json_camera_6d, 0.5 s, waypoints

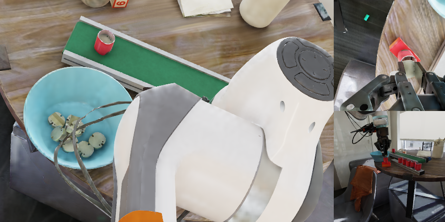R 23 92 693, -32 39 87, -5 -92 39, 23. Camera 711, 31 -43 -85
{"arm": {"position": [0.023, 0.092, 0.693], "rotation": [-0.947, -0.082, -0.310, -0.048, -0.919, 0.391], "gripper": 0.023}}

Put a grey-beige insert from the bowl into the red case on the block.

{"arm": {"position": [0.021, 0.090, 0.697], "rotation": [-0.946, -0.088, -0.313, -0.044, -0.919, 0.392], "gripper": 0.000}}
